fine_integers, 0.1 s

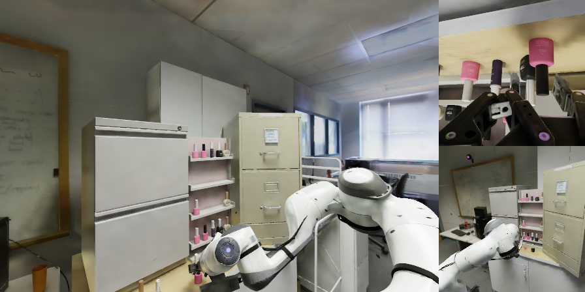R 664 44 67, 75 -23 -62, 29 96 -1, 46. Camera 35 452 573, 77 -63 1, -63 -77 -1
66396,4357,6654,3198,22246,-1734,4615

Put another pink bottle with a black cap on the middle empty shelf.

67561,5073,6036,3174,22179,-1575,4589
